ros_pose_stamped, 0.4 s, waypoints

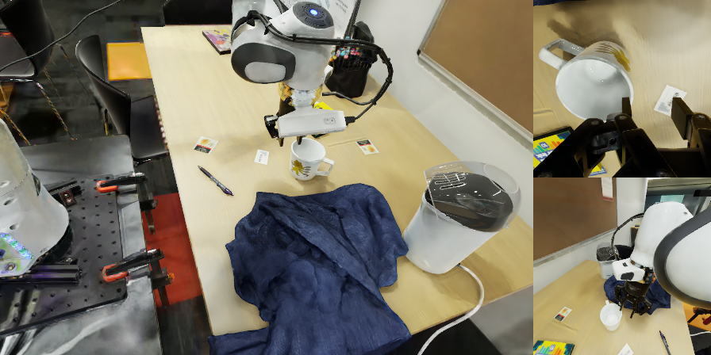R 573 89 139, 17 19 -97, -97 21 -12, 42. Camera 222 -447 653, 34 60 -72, 92 -37 13
pose: {position: {x: 0.5726, y: 0.0887, z: 0.1390}, orientation: {x: -0.629, y: 0.766, z: 0.023, w: 0.127}}
gripper: {position: 0.0421}

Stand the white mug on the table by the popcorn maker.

pose: {position: {x: 0.5882, y: 0.0884, z: 0.1341}, orientation: {x: -0.609, y: 0.779, z: 0.042, w: 0.144}}
gripper: {position: 0.0417}
